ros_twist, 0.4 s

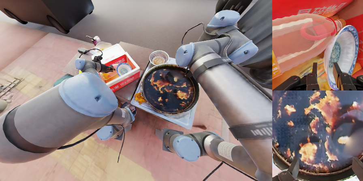R 475 -239 285, 0 0 -100, 100 -2 0, 87. L 523 371 170, 52 -28 -81, 26 -85 46, 28. Camera 82 2 767, 38 15 -91, 17 -98 -9

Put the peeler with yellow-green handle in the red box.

right_twist: {linear: {x: 0.000, y: 0.000, z: 0.000}, angular: {x: 0.00, y: 0.00, z: 0.00}}
right_gripper: {position: 0.087}
left_twist: {linear: {x: 0.020, y: 0.253, z: 0.128}, angular: {x: 0.11, y: 0.22, z: 0.03}}
left_gripper: {position: 0.031}
